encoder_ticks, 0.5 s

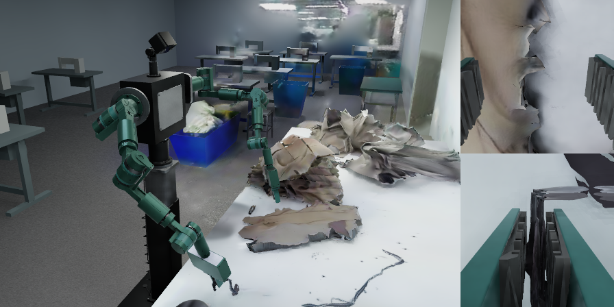R joints -52 29 16 -55 118 44 -84, 479 -525 57, 14 35 -93, 94 -35 1, 10. L joints -2 83 57 -75 -89 28 64, 528 162 87, 27 -10 -96, -39 90 -21, 56. Camera 949 -1676 1015, -32 88 -34, 94 34 0
1455,2379,2226,1427,3396,2554,1090,10,2022,2992,2699,1198,1038,2362,2773,56

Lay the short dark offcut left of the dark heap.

1454,2380,2227,1430,3397,2554,1088,0,2029,2993,2698,1209,1030,2361,2786,55
